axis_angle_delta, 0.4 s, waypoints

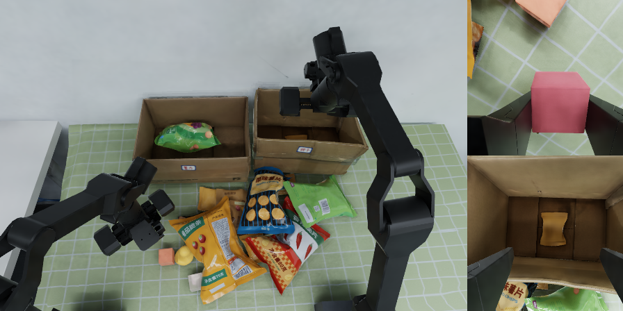R 479 -240 246, 36 2 -93, -3 -100 -4, 76. L 255 193 68, -1 0 -100, -60 80 1, 32. Camera 3 -29 878, 50 -2 -87, -4 -100 0

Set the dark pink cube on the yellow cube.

right position: 0.0 0.0 0.0; rotation: 0.25 -0.13 -0.96 0.1
left position: 4.0 0.8 0.1; rotation: -0.28 -0.65 -0.70 0.3; gripper: 2.6
